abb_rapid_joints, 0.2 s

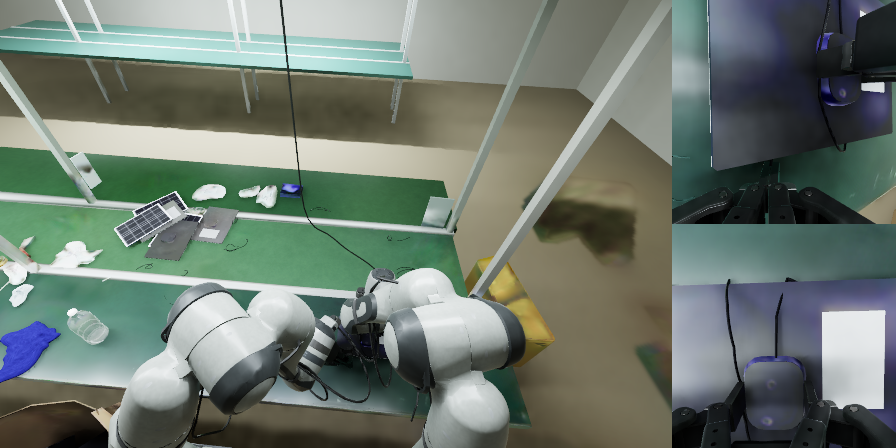R joints 9 18 3 -141 3 153 9, 441 -178 37, -9 0 -100, 0 -100 0, 53. L joints -50 25 6 -136 -108 150 52, 344 -114 23, 1 -62 -78, 9 -78 62, 2. Camera -53 -59 1114, 70 3 -71, 8 -100 4
T_ROB_R: MoveAbsJ [9.2,17.8,3.2,-140.7,2.7,152.9,8.6], vmax, fine, tool0;
T_ROB_R: g_MoveTo 52.9;
T_ROB_L: MoveAbsJ [-49.5,25.1,6.3,-136.0,-107.5,149.7,51.8], vmax, fine, tool0;
T_ROB_L: g_MoveTo 2.0;

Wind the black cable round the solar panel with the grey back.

T_ROB_R: MoveAbsJ [9.3,17.7,3.2,-143.4,2.7,156.3,8.7], vmax, fine, tool0;
T_ROB_R: g_MoveTo 13.6;
T_ROB_L: MoveAbsJ [-50.9,24.4,5.0,-136.6,-106.6,152.5,45.7], vmax, fine, tool0;
T_ROB_L: g_MoveTo 0.0;
